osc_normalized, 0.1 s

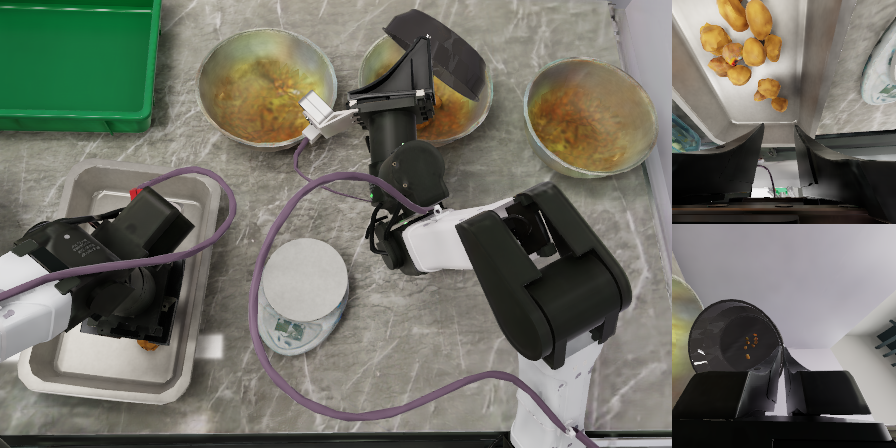R 488 -165 208, 97 6 23, -24 29 93, 4. L 176 160 68, 15 -2 -99, -16 -99 -1, 46. Camera 3 -10 848, 37 -8 -93, -2 -100 8

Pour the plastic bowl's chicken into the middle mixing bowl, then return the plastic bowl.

[-0.039, -0.020, 0.011, 0.143, 0.147, -0.047, 1.00, 0.000, 0.000, 0.000, 0.000, 0.000, 0.000, -0.13]
